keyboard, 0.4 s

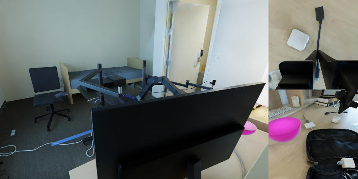R 364 556 747, 28 95 -13, -43 0 -90, 3. Camera 603, 0 33 94, 100 0 0

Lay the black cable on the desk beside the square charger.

> d1 f27 s2 e1 x3
